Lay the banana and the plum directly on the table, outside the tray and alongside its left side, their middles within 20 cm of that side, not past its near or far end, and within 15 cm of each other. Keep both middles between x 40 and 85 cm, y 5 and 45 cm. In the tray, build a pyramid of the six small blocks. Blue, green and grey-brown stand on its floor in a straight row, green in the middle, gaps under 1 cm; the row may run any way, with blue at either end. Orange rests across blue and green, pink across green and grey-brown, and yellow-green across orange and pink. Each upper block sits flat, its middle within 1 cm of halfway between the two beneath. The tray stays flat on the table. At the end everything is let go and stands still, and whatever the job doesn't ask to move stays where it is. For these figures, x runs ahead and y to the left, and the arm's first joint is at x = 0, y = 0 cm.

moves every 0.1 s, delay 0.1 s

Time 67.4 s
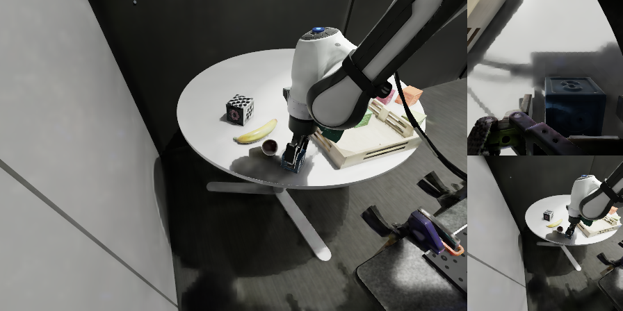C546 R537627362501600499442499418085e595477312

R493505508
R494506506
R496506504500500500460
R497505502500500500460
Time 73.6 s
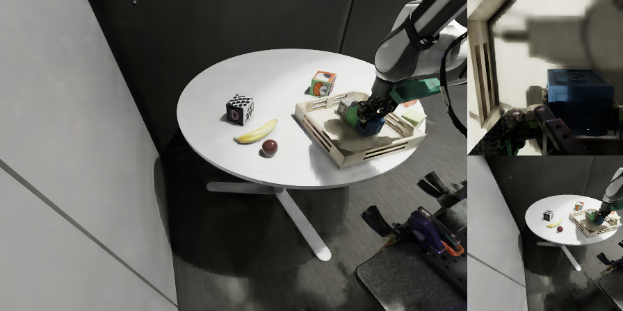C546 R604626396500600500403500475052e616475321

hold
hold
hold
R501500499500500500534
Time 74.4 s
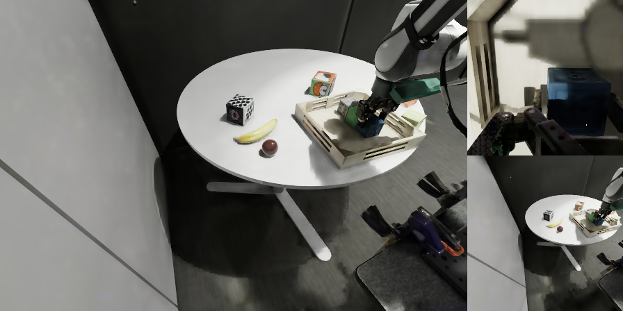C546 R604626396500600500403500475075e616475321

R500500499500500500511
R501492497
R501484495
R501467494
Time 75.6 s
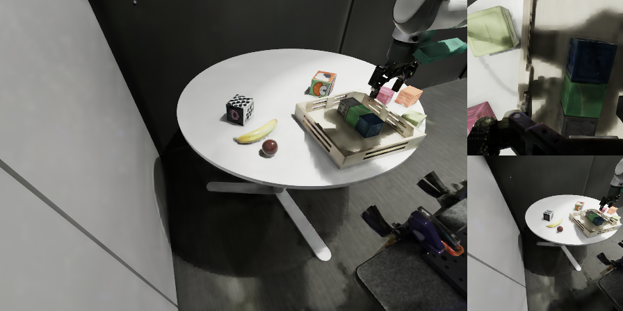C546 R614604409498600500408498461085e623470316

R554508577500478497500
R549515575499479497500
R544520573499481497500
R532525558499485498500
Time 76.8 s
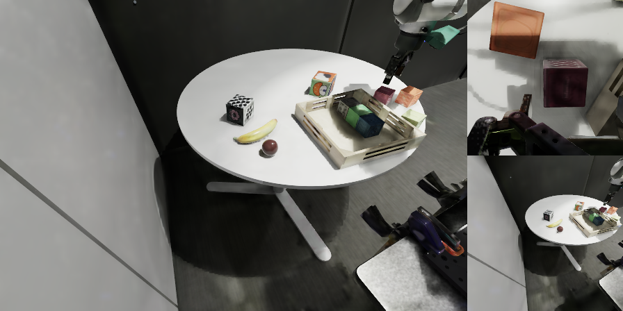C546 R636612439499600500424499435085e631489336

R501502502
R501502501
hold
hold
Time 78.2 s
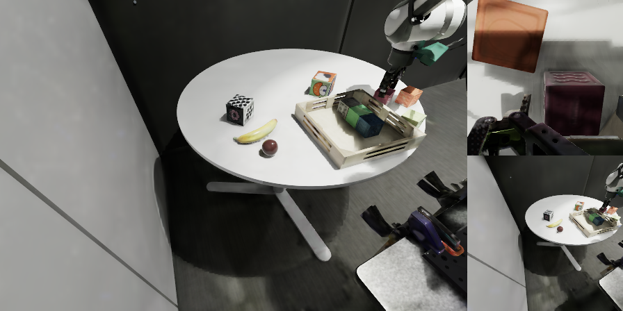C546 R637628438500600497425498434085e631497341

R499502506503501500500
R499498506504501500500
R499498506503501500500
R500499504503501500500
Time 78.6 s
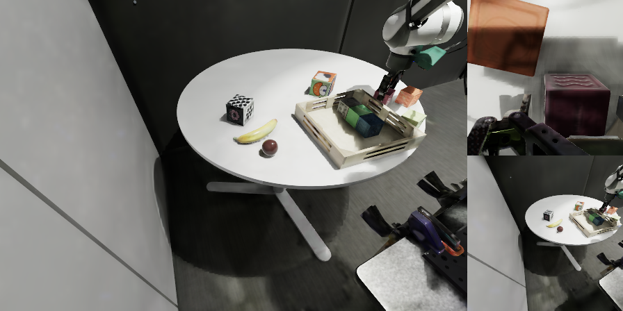C546 R637628439500600498425498434085e631498342

R500500502502501500460
R499500501502501500460
R499501499501501500460
R499501497500501500460
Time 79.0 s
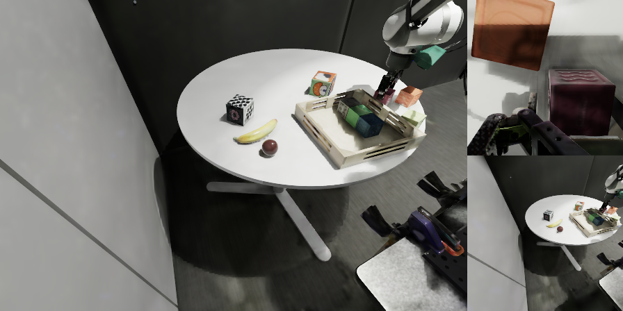C546 R637628441500600500425500434065e631498342

R499501496500500500460
R499501497500500500460
R499492494500500500460
R499484492500500500460
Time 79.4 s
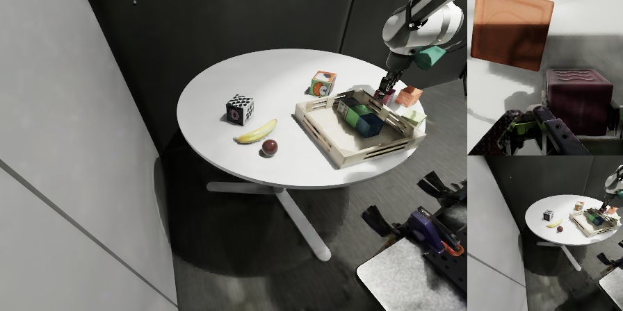C546 R637628440500600500424500435053e631497342

R499466491499500500460
R499449492
R493437490499502500490
R486431485498504500490
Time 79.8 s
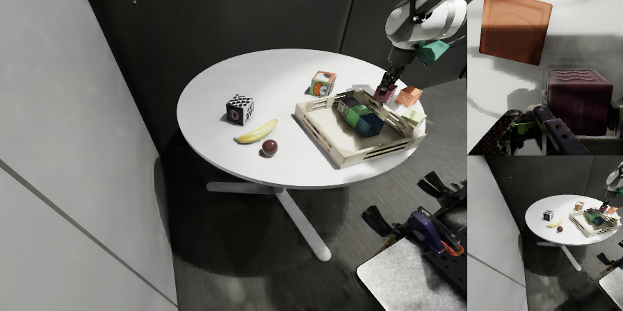C546 R636619441500600502424501435053e630492339

R472442475497510500490
R460455467497514499490
R448473457497518499490
R442485450497521499490
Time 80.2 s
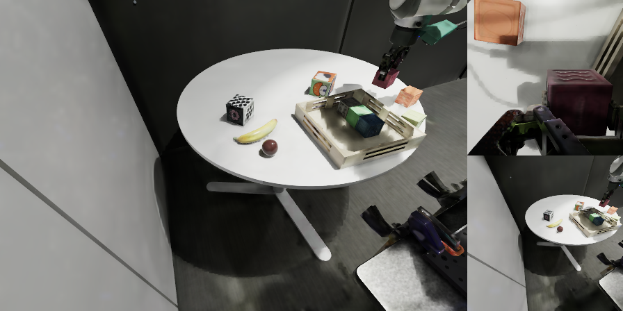C546 R625605436499600502416500445053e627483331

R441491448497522499490
R444492450499523499490
R452499460500520499490
R460506468500518500490
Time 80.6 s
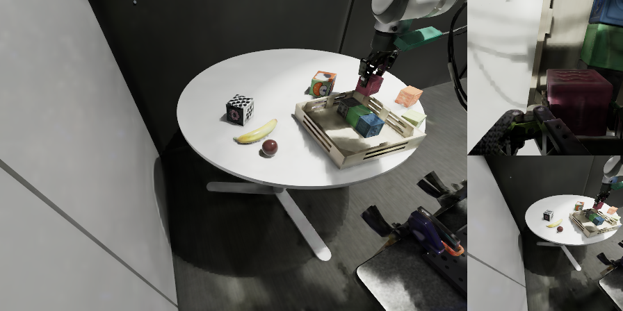C546 R604605423500600499407500464053e620478325

R477514478500513500490
R490519486500509500490
R501515492500505499490
R505511497
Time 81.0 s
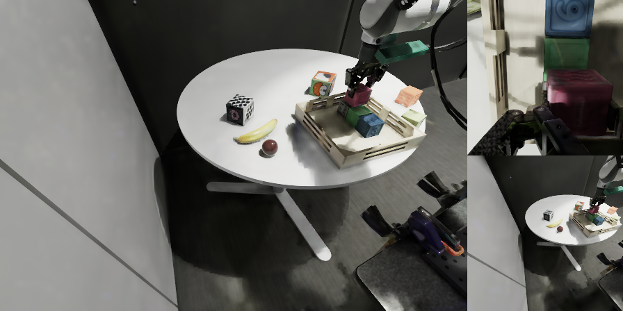C546 R597611416500600499403499474053e616477323

R504505501
R502501503
R501498504
R501498504
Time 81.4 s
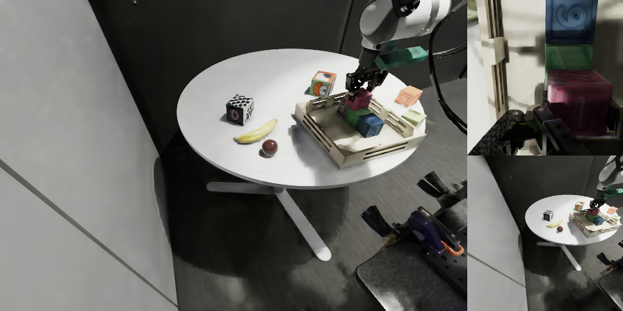C546 R598613415500600499403500475053e616477323

R501498504
R500498503
R500498503
R499498503
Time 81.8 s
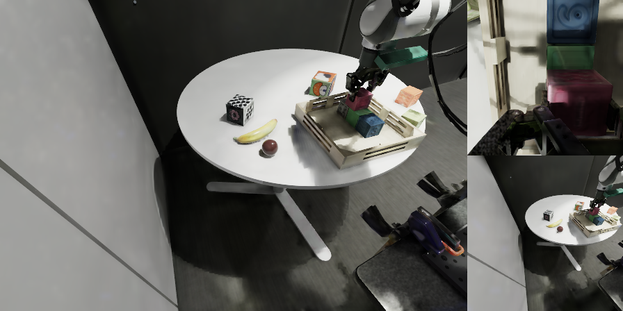C546 R598612416501600499403500476053e615477323

R500499503
R500499502
hold
hold
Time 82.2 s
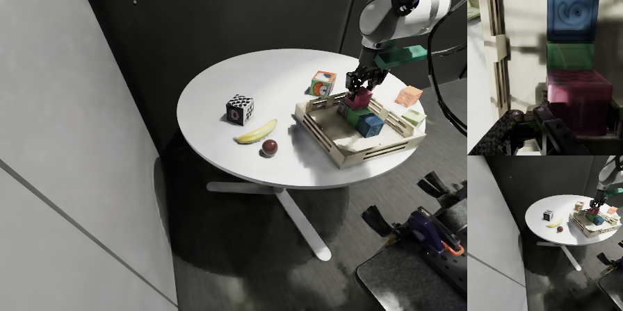C546 R598612416500600500403500476053e615477323

hold
hold
R500501500500500500534
R500501500500500500534
R500501500500500500534
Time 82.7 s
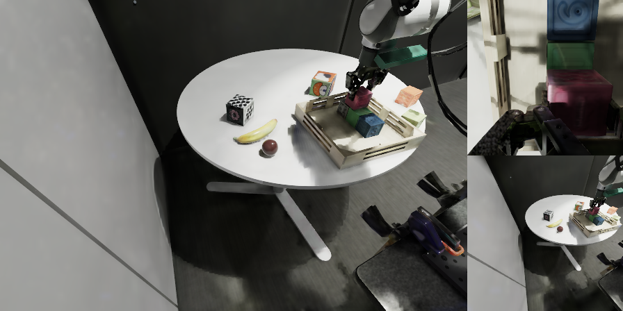C546 R598612416500600500403500476059e615477323

R500501500500500500527
R500501500500500500519
R500500500500500500511
R500492498
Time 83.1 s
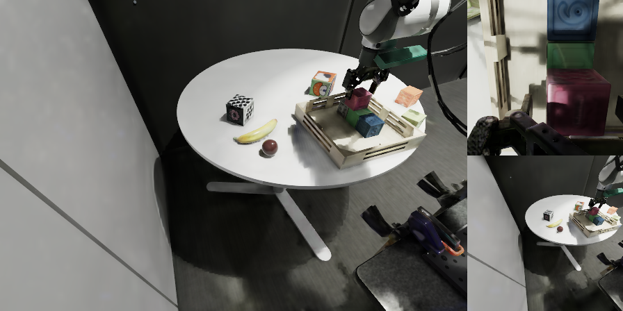C546 R598612416501600500403500476086e615477323

R501484495
R501470494
R502457493
R504454492
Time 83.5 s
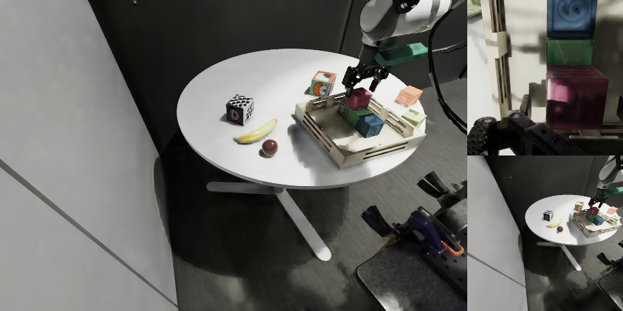C546 R598608417500600501403500476086e616475321

R506456493499499500500
R520470499499497499500
R534483506499495499500
R555493514499492499500
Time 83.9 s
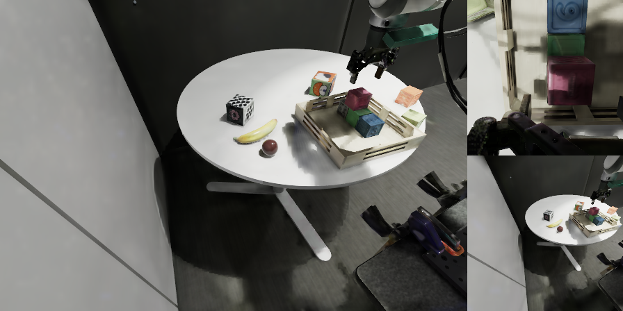C546 R601598418499600501403499476086e619472318

R570497519498490499500
R582499524498489499500
R587500528498488499500
R587509532499487500500
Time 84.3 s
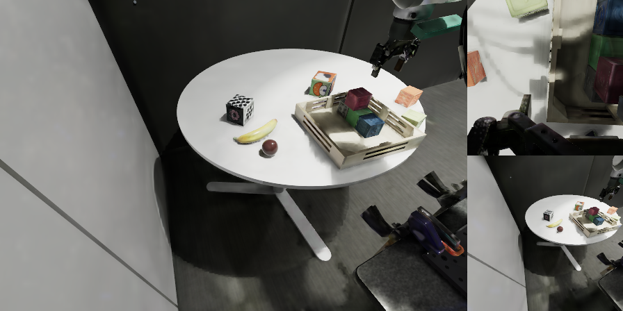C546 R624597425500600501405501468086e624474321

R585517535499487500500
R576531533498488500500
R568542531498489501500
R549542522498490501500
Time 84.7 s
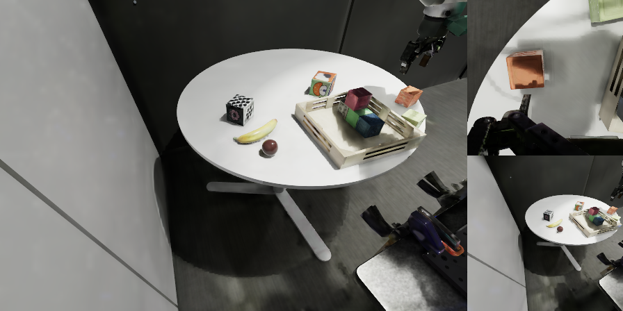C546 R650603433501600501409501459086e632480329

R535538514499492501500
R517523509499494501500
R505510508501496501500
R498501508502497502500
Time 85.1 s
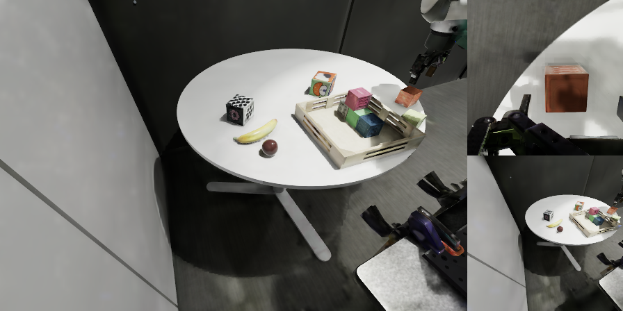C546 R659613435502600498411501454086e636488335

R497497506502497502500
R498497504501498502500
R499498503
R500499501
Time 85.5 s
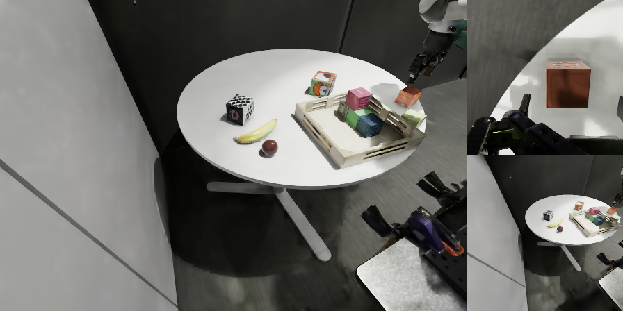C546 R658612436501600499412500453086e636488336

hold
hold
hold
hold
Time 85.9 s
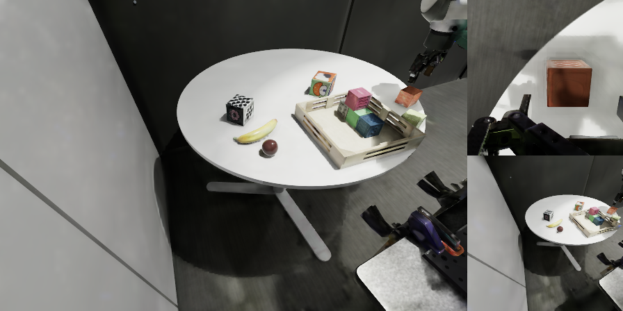C546 R659612436500600499412499453086e637489336

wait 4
R501508502
R501516505
R501531505
R501544506
R501546504
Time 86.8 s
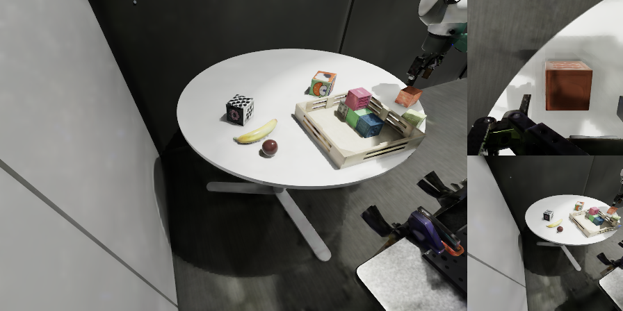C546 R658617436499600498412499453086e637491338

R501542501
R502527501
R502514503
R502504505
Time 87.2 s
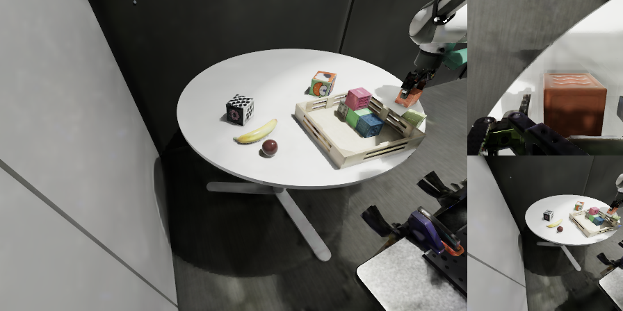C546 R658628435500600498412499453086e637496341

R501500505
R501500504
R501501503
R501501502502499500460
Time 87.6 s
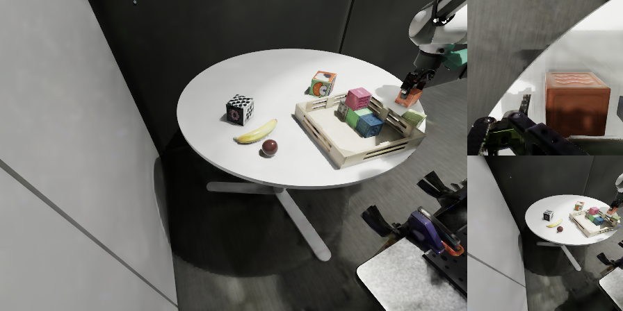C546 R658628436500600499412499453086e638497341

R501501501501499500460
R500502500501499500460
R500502499500500500460
R499501499500500500460
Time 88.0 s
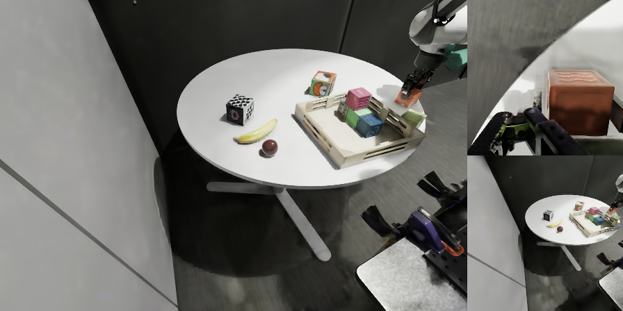C546 R659628437500600500412500452057e638497341

R499500499500500499460
R498492495500500499460
R496483492500501499460
R484463486500502500460
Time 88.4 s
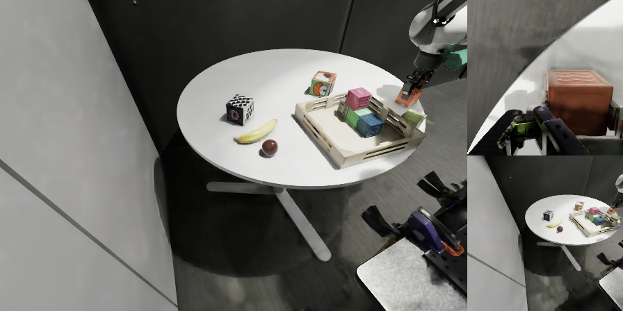C546 R659628437500600500412500452053e637495340

R473444479500503500490
R456427467499506499490
R443417455498509499490
R433419440497511499490
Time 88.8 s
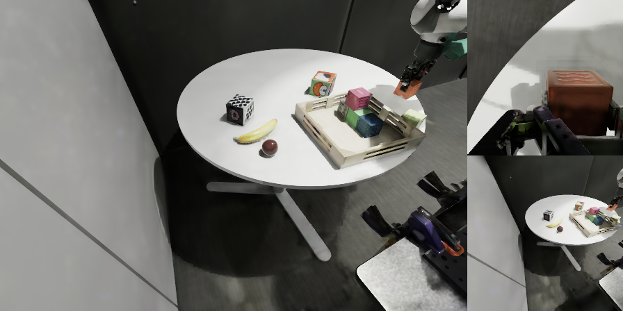C546 R648613435498600503411500454053e634486333

R429425431496511498490
R430445425496512498490
R432462424496512497490
R438479427497512497490
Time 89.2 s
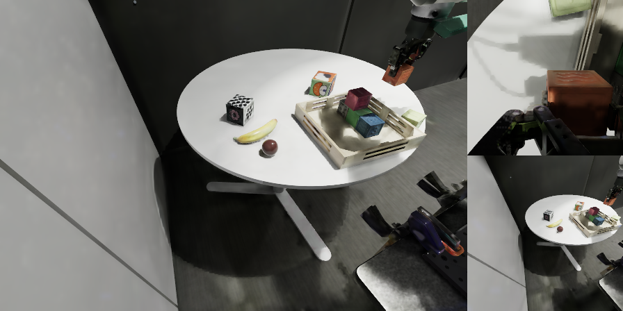C546 R623595421497600502407498463053e626471319

R443489433497512497490
R454493444498510497490
R463494455500509497490
R479495469501507497490
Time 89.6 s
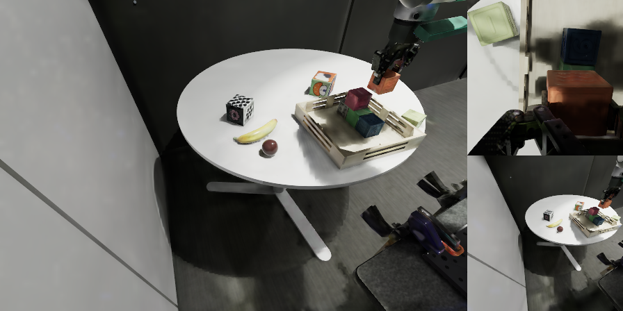C546 R605594406498600499405498470053e623465309

R491496480501506498490
R500508490501504498490
R504519497501503498490
R504531499501503498490
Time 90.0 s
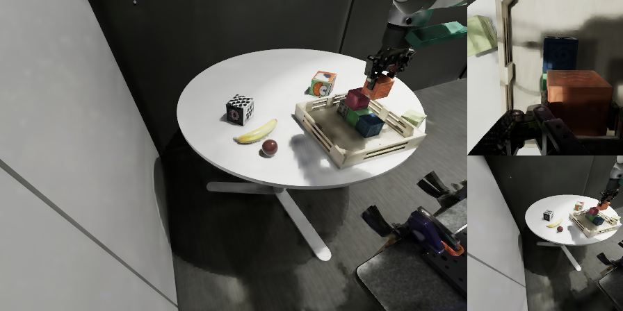C546 R601595402498600500404498472053e621465307

R503541499500503498490
R503540497500503498490
R502536495499503499490
R501524496500503499490
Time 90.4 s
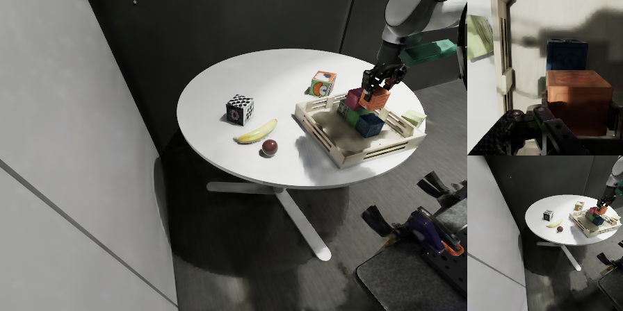C546 R602607402500600500404500473053e620468312

R500513497
R499505500
R499502502
R499503503
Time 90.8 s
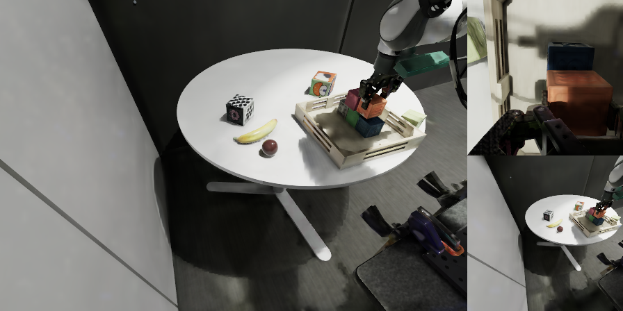C546 R602611402500600500404500473053e619470315

R499504503
R499504503
R499503503
R499501503
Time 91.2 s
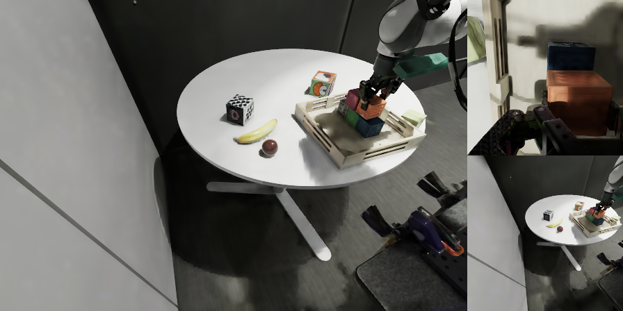C546 R602612402500600500404500473053e618470315

R499500503
R499499503
R499499503
hold
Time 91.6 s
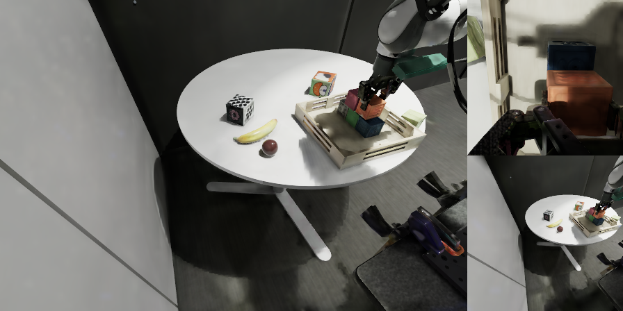C546 R602612402500600501403500474053e618470316

hold
hold
hold
R500500498
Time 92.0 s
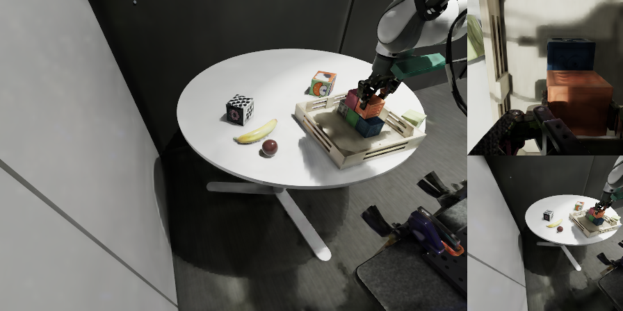C546 R602612403500600501403500475053e618470316

R500499498
R500499498
R500499498
R501499498
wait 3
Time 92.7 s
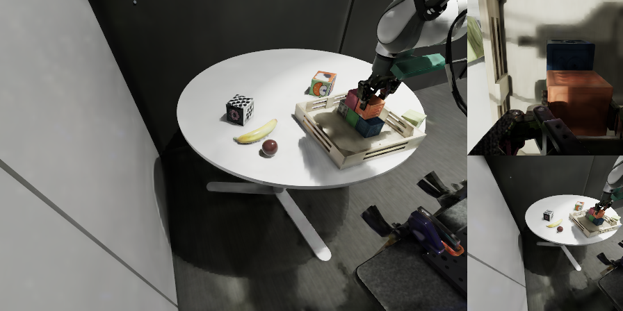C546 R602612402500600500403500475053e618471316

hold
R500499500500500500534
R500499500500500500534
R500499500500500500534
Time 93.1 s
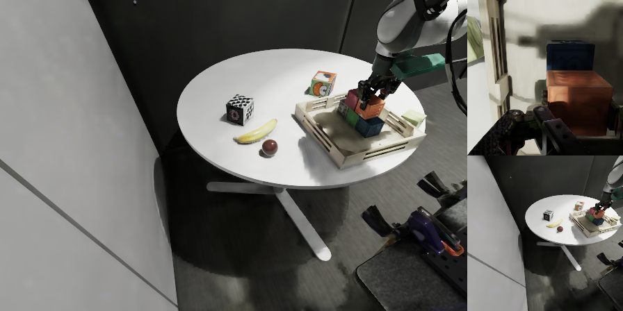C546 R602612402500600500403500475059e618471316

R500499500500500500527
R501499499500500500519
R501500499500500500511
R501492497
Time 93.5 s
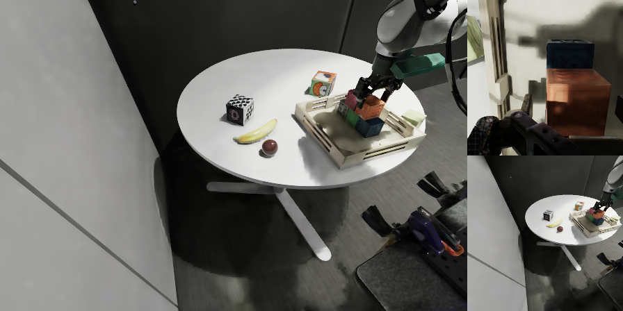C546 R602612403500600500403500475086e618470316

R502484494
R502468494
R502456494
R509452495500505500500
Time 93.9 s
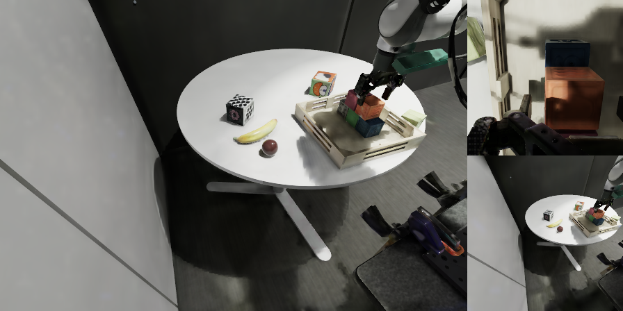C546 R601606402500600499403499475086e620468312

R515453495500510499500
R528468496500522499500
R537482498500531499500
R548495496500542499500
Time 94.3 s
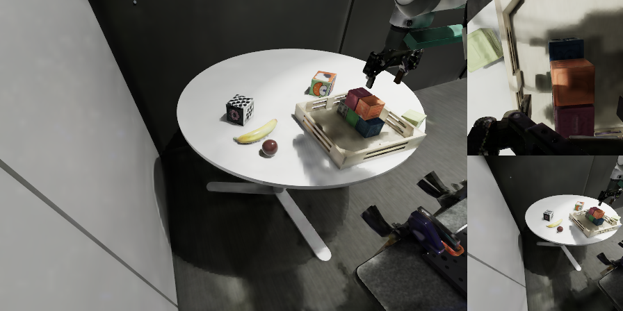C546 R607594403500600499400500493086e623464306

R555503493500548499500
R559516493500553500500
R560526495501555501500
R554539497502552501500
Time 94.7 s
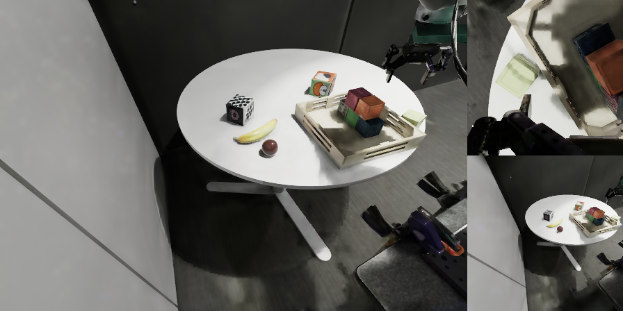C546 R625595402501600498410502543086e625464307

R550551499503548500500
R538551497502538500500
R529546495502529499500
R517531497502518499500
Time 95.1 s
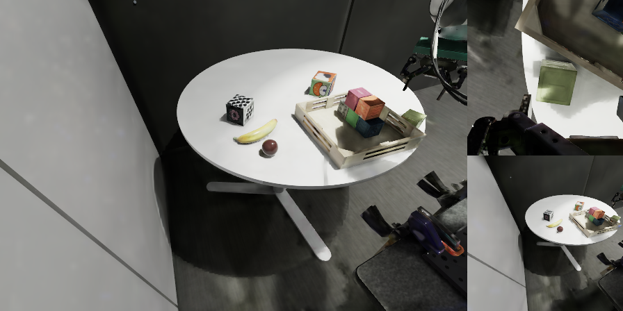C546 R638608400500600497436502577086e626466311

R509517499503510500500
R504508501503505500500
R503504502503503500500
R504504502503502500500
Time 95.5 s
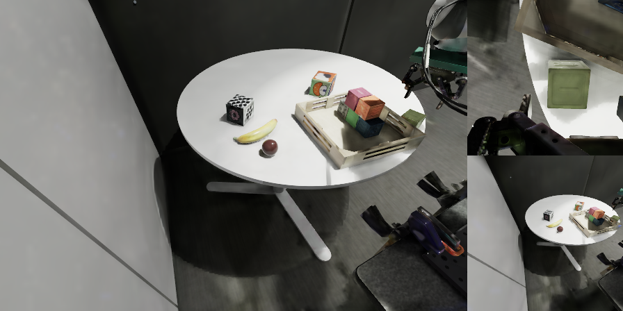C546 R639611399500600497441502581086e626468315

R504504502503502500500
R503504500
R503504499
R502502499
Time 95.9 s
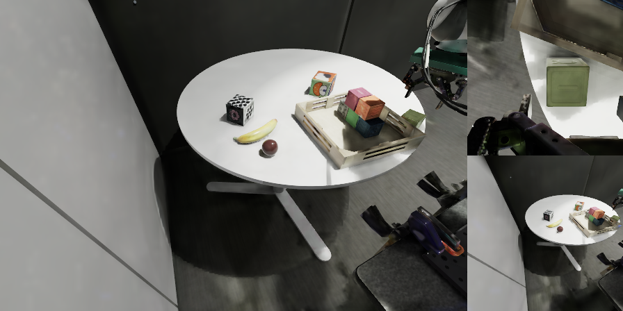C546 R640612400500600499443501582086e626468315

hold
hold
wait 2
R500509503
R500517506
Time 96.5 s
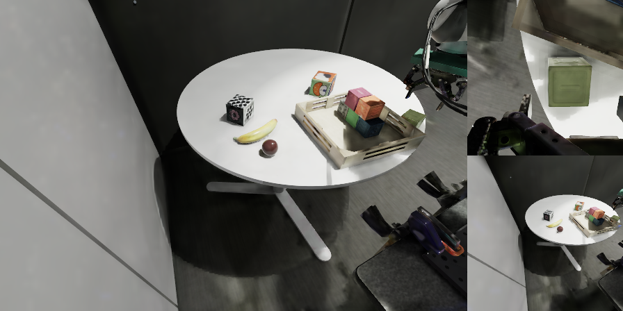C546 R640612399500600500443500582086e626469316

R499532506
R499544507
R498545505
R499541502
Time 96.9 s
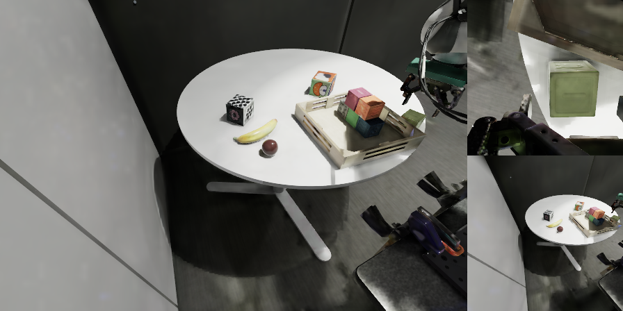C546 R640621399500600500444500583086e625472320

R498527504
R498513506
R497503508
R497499508
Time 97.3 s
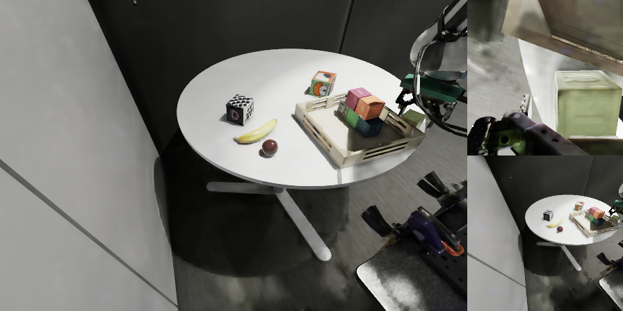C546 R641629398501600499444501583086e624477325

R497498507
R497499506
R497500504500498501460
R498500502500499501460
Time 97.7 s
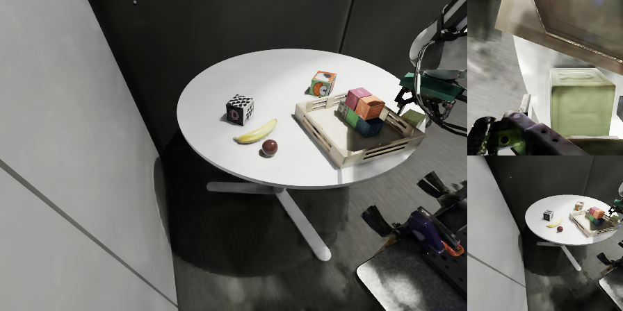C546 R640628400501600500443500582084e624477325

R499501500499499501460
R500501499499500500460
R500501499499500500460
R500501499499500500460
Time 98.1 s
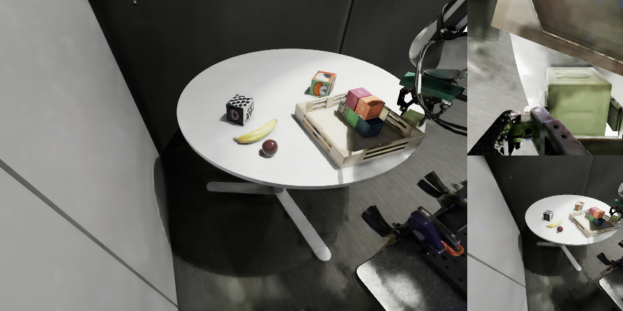C546 R640628400500600501443500582052e625477325

R499492496499500500460
R499483493499500500460
R499463493499500500460
R500444493
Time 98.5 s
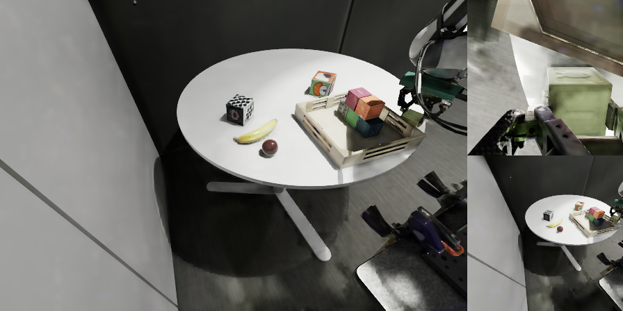C546 R640627400499600500442500582052e625475323

R499425493500499499490
R496414492500499499490
R484415493500490499490
R474421495500482499490
